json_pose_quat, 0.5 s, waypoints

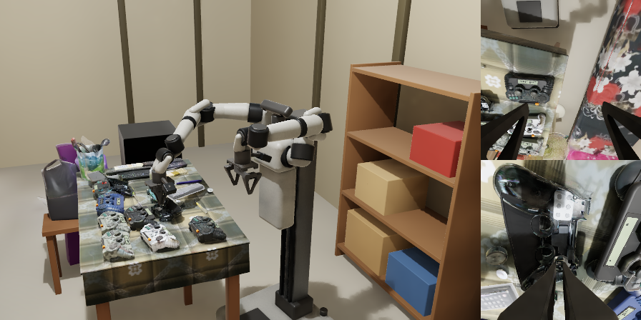R 543 -86 50, 0 -1 -100, 100 3 0, 8. L 390 271 211, 0 0 -100, -1 100 0, 89. Base. Camera 1159 1435 816, -51 -79 -34, -84 55 0
{"right": {"position": [0.543, -0.086, 0.050], "rotation": [0.004, 0.698, 0.717, -0.001], "gripper": 0.008}, "left": {"position": [0.390, 0.271, 0.211], "rotation": [0.002, 0.003, -1.000, 0.001], "gripper": 0.089}, "base": [0.000, 0.000, 0.000]}

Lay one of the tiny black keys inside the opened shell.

{"right": {"position": [0.546, -0.091, 0.036], "rotation": [-0.002, 0.706, 0.708, -0.002], "gripper": 0.002}}
